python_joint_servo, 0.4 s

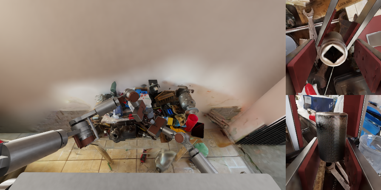R joints 110 -83 -120 -74 58 28 -59, 521 -30 152, 65 66 -37, 76 -62 20, 24. L joints -133 -102 148 -60 -48 78 51, 524 -15 174, -10 -40 -91, -97 25 0, 42. Torso joints 364. Base. Camera 61 0 881, 73 1 -68, 1 -100 -1
right.servo_j([1.923, -1.444, -2.086, -1.290, 1.013, 0.491, -1.029])
right.gripper.move(0.024)
left.servo_j([-2.315, -1.773, 2.575, -1.053, -0.843, 1.360, 0.886])
left.gripper.move(0.042)
torso.move(0.364)
base.move(0.000, 0.000, 0.000)

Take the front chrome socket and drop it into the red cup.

right.servo_j([1.903, -1.421, -2.047, -1.365, 0.983, 0.546, -0.992])
right.gripper.move(0.009)
left.servo_j([-2.333, -1.750, 2.565, -1.111, -0.861, 1.404, 0.865])
